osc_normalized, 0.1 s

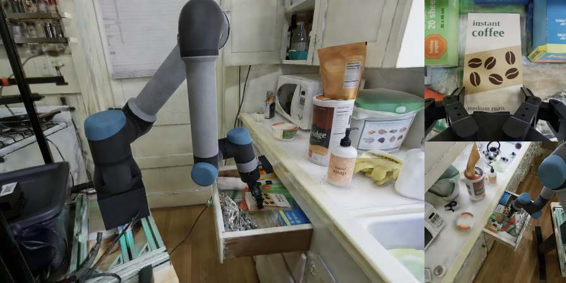R 463 -174 -137, 25 -11 -96, -39 -92 0, 71. Camera 11 -694 384, 42 83 -37, 88 -47 -4

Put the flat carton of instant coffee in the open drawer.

[0.017, -0.005, -0.024, 0.000, 0.000, 0.000, 0.28]
